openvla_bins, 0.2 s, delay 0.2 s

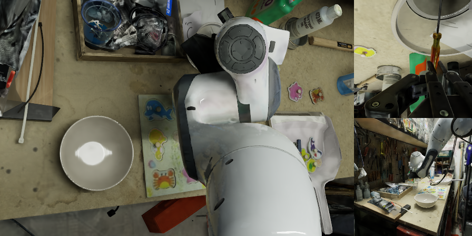R 144 -200 837, 14 -29 95, -57 -80 -16, 10. Camera 715, 48 -14 -87

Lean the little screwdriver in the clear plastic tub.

128 128 128 128 128 128 0
